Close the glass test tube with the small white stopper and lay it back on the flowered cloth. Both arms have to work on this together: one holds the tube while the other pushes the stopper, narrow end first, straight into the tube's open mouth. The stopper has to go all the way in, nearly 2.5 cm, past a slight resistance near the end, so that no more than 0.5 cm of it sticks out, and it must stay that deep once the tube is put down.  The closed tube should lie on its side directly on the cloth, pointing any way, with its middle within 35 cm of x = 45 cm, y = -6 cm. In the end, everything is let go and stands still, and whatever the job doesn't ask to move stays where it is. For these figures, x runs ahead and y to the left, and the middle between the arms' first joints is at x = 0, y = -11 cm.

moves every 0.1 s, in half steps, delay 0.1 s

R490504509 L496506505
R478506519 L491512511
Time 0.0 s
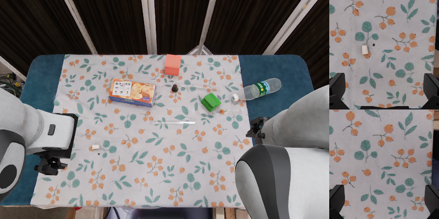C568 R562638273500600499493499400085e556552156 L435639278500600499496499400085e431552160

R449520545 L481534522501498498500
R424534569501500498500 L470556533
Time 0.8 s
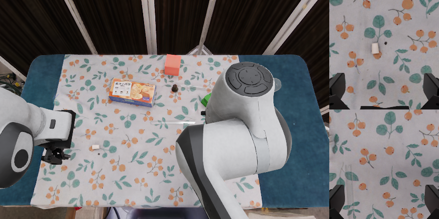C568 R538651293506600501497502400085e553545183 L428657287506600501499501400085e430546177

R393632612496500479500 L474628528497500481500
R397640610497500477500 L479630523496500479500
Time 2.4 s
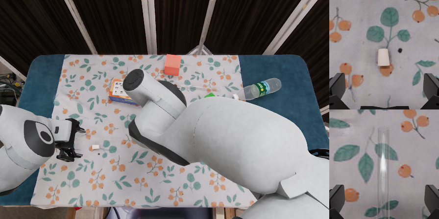C568 R512692318535594499499500400085e542561239 L423692292528596501501501400085e429546216

L499504502
hold
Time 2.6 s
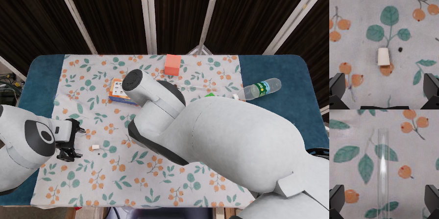C568 R513693318536593499499500400085e542561240 L423693292527596501500501400085e429547217

hold
hold
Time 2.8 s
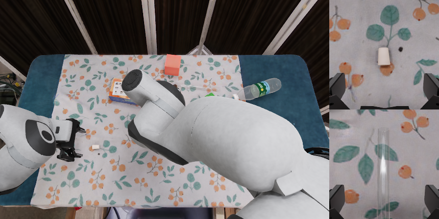C568 R513693318536593499499500400085e542562240 L423693293527596501500501400085e429547217

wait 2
R504510500 L503512499500496500500
R508522501 L505524498
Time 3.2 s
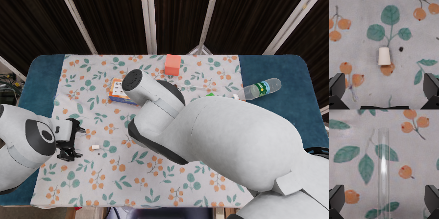C568 R513693319536593499499500400085e542562240 L423693293527596501500501400085e429547217

R515544500499500502460 L510546498498494499460
R519564502501500503460 L514566498497494501460
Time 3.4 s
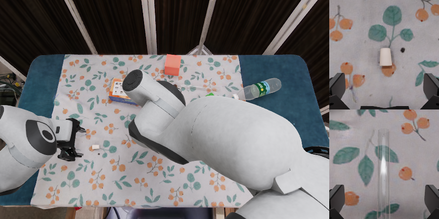C568 R514694318537593499499499400084e542562241 L423694293528596502502501400083e429547219

R519570502503500503462 L517572497497496501462
R517572501502500505470 L518572499497498503472
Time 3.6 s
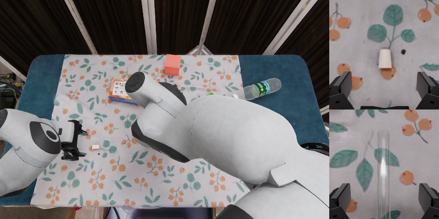C568 R516698319538593499499499400068e542564243 L424698292528596502504501400066e430548222

R513560499502500505480 L516562503498500504482
R510548498502500505489 L515552506499502502492
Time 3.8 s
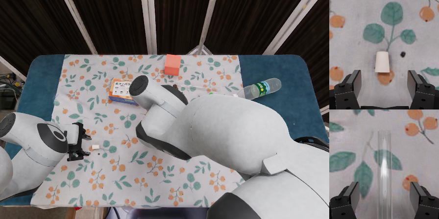C568 R517703319538593498498499400050e542566245 L425703292528596502505501400047e431550227

R504532500 L512536507
R500520500 L508526508
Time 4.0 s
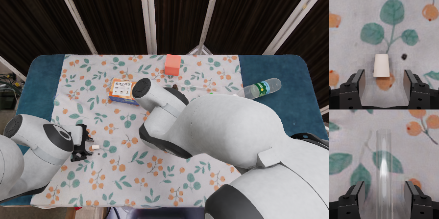C568 R519707319538593498498498400043e542568247 L426707292527596502505500400043e432552231

R496512500 L504514506
R495506502 L504506506
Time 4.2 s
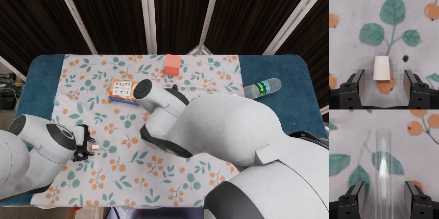C568 R519708318538593498498498400043e542568248 L427709292527596501504500400043e433553233

R493504501 L502502505
R495504502 L503502503
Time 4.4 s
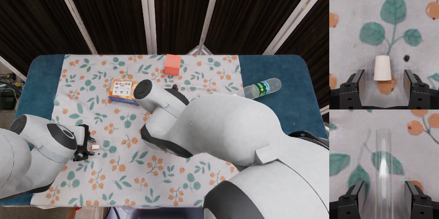C568 R519708318538593498498498400043e542568248 L427709292527596501504500400043e433553234

R495504502 L503502503
R496504500
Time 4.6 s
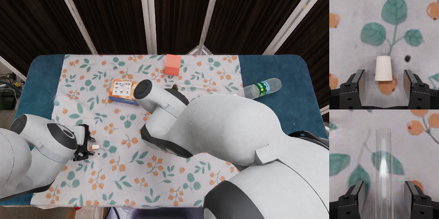C568 R519708319537593498498499400043e542568248 L427709292527596501504500400043e433553234

R496504498
R498502495
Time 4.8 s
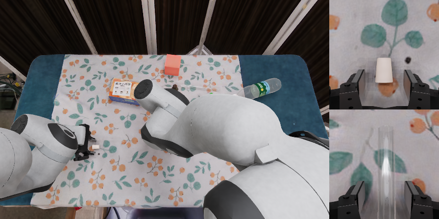C568 R519709319536593499498499400043e542568248 L427709293527596501504500400043e433553234

R501502494
R502500495
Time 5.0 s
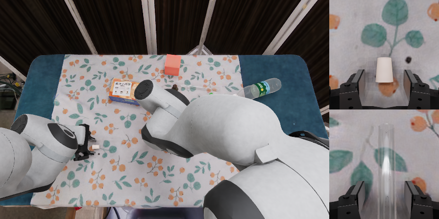C568 R518709319536593499498500400043e542568248 L427709293527596501504500400043e433553234

R502498496
R502498496
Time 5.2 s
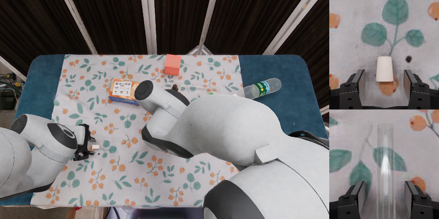C568 R518709319536593499498500400043e542568248 L427710293527596502504500400043e433553234

R502498496
R502498496500500500460 L501500498500500500460
R502498496500500500460 L500500500500500500460
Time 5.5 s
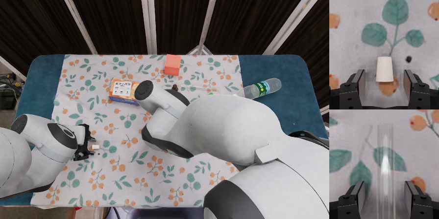C568 R518709319536593499498500400042e542568248 L427710293527596502504500400041e433553234

R502498496500500500460 L500500500500500500461
R503498499500500500469 L500500500500500500470
